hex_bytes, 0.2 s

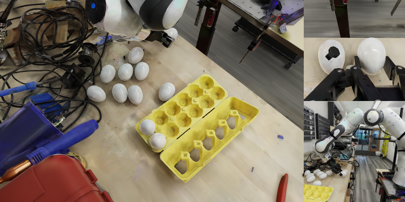R 50 567 544, 50 73 46, 67 0 -74, 43. Camera 603, 0 89 46, 100 0 0

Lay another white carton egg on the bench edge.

7DC7FE838800829801F6F
